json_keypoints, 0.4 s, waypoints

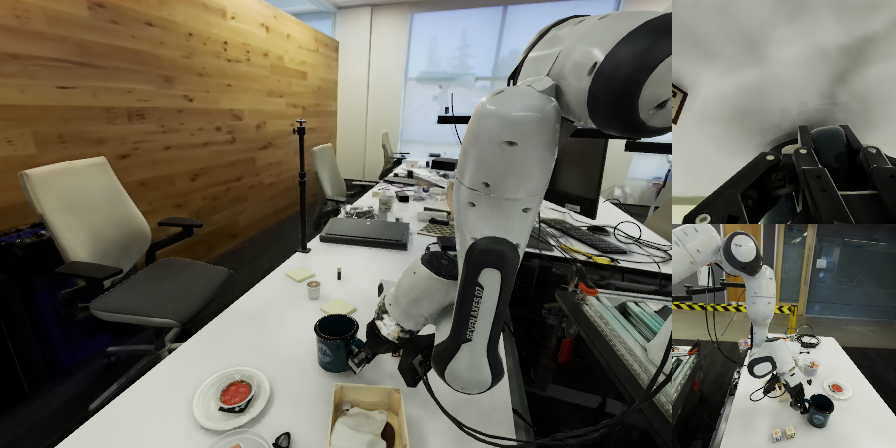R 566 -20 29, 42 -22 -88, 47 88 0, 25. Camera 474 556 564, 24 -91 -33, -97 -25 1
{"arm": {"points": [515.7, 6.3, 134.3, 554.9, -40.4, 28.5, 576.4, -0.5, 28.5]}}

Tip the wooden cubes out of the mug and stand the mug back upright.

{"arm": {"points": [513.2, 7.5, 125.3, 557.6, -30.9, 19.9, 569.5, -8.8, 19.9]}}
